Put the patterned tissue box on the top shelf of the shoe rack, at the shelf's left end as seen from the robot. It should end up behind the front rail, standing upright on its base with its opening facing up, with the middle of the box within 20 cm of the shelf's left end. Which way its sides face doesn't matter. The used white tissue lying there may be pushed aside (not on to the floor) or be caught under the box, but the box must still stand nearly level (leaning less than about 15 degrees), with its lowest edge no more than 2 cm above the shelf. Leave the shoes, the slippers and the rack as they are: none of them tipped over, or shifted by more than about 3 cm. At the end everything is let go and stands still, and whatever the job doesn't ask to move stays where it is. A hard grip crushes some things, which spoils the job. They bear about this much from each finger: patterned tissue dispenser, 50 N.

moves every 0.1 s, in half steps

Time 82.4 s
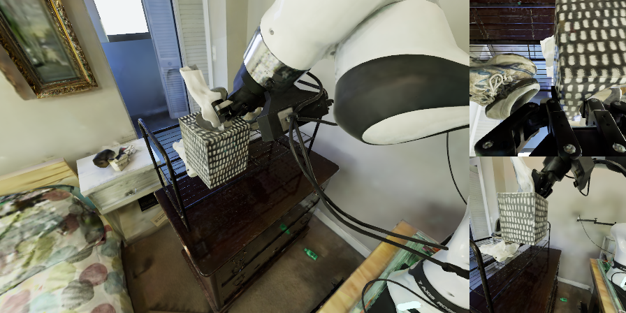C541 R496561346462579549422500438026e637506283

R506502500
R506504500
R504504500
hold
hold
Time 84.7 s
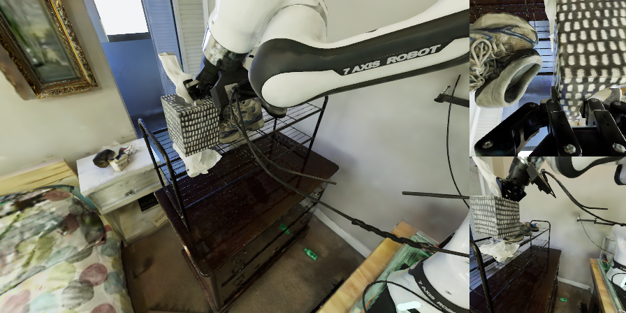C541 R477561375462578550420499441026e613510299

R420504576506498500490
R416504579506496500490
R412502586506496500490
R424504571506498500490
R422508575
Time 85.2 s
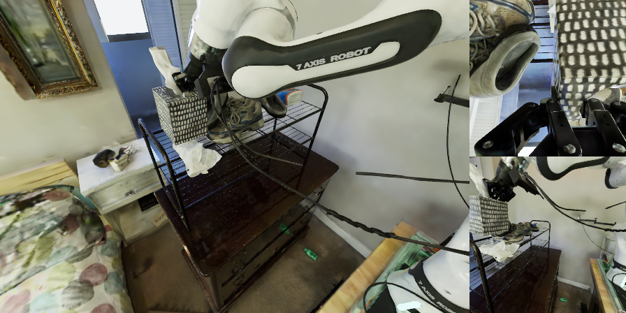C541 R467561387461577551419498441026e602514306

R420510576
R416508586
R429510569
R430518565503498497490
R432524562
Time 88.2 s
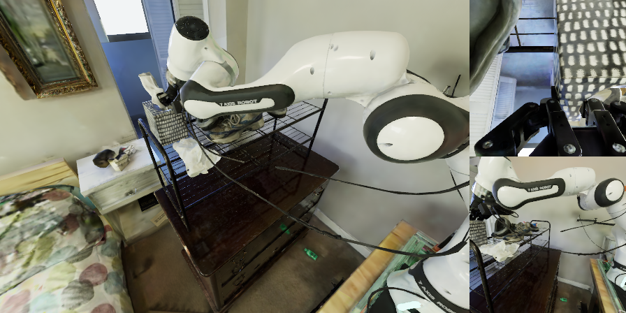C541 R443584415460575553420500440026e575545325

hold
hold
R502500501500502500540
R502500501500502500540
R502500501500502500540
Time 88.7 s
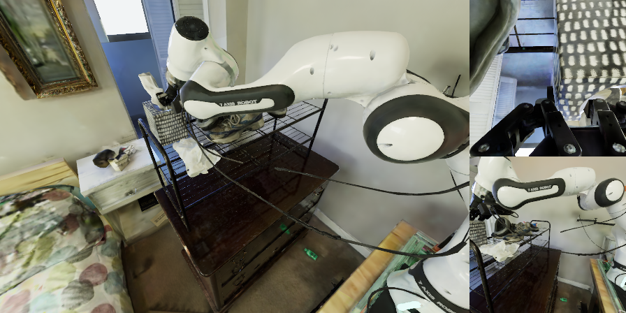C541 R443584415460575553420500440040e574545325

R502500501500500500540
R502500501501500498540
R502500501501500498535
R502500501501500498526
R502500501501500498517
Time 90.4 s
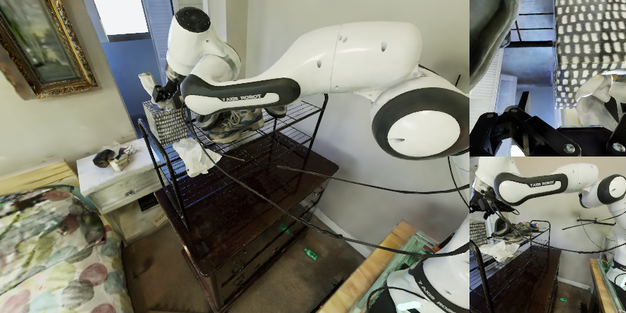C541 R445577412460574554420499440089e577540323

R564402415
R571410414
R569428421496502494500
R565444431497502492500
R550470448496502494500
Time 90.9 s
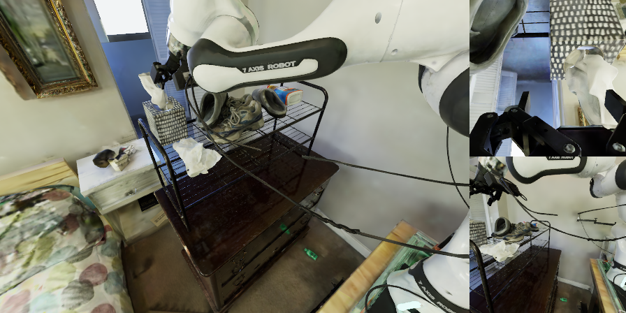C541 R453559401459573554420499440089e586527315

R535492464496500494500
R522506476498500495500
R515512484
R509510486
R509506488
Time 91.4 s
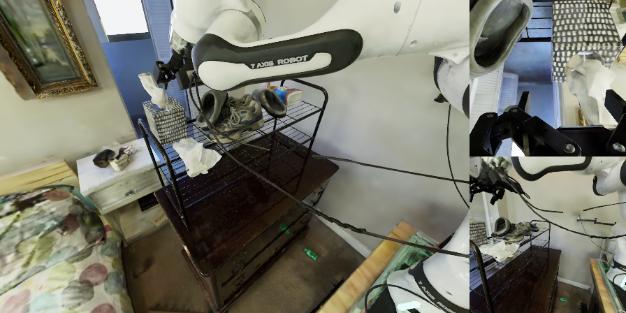C541 R455559399460574554420500440089e589524313

R507502488
R506498490
R505498493
R503498499
hold
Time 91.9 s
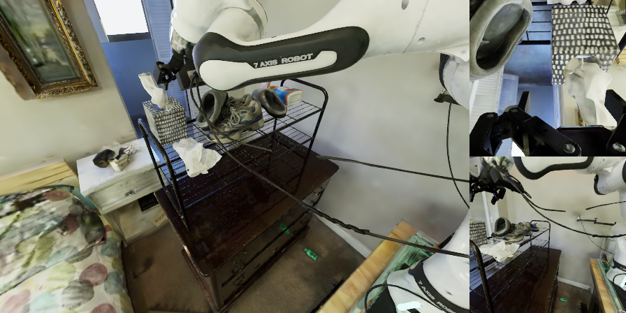C541 R456559397461575553420501440089e590523313

hold
R499502504
R499502504
R499502504
hold
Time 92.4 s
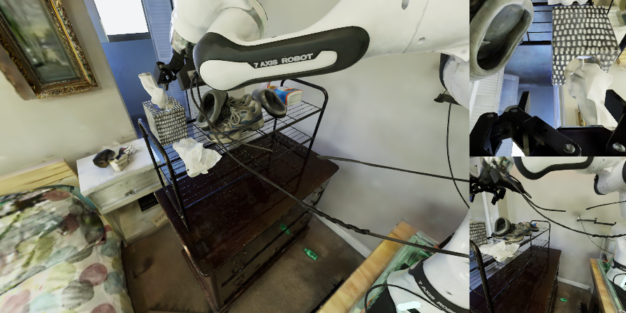C541 R456559397461575553420501440089e590523313

hold
hold
hold
R496500500
R496500500
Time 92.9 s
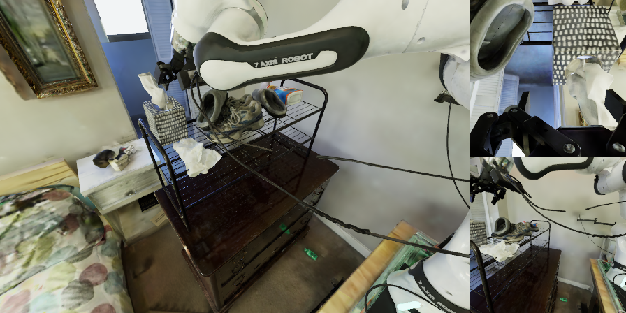C541 R457559397461575553420501441089e590523313

hold
hold
hold
hold
hold
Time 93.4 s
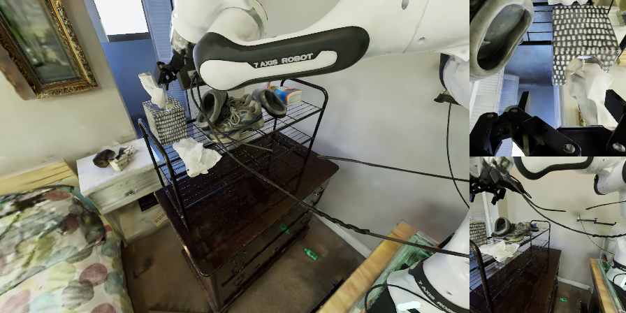C541 R457559397461575553420501440089e590523313

done
